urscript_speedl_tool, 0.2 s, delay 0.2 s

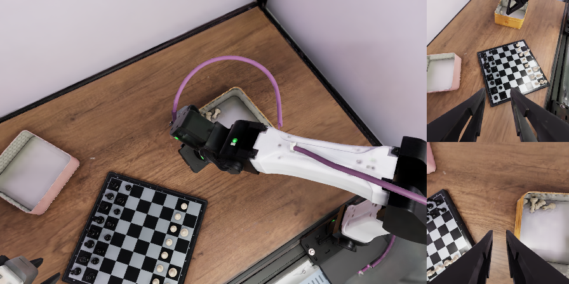R -42 640 221, -38 87 33, 74 7 67, 20. L -294 544 -51, 38 74 55, 82 0 -57, 38. Camera 750, 1 94 34, 100 -2 0

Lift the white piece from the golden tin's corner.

speedl(in_tool([0.057, 0.084, 0.019, -0.10, -0.37, 0.15]), a=5) # right
rq_move(178) # right
speedl(in_tool([0.000, 0.000, 0.000, 0.00, 0.00, 0.00]), a=5) # left
rq_move(138) # left
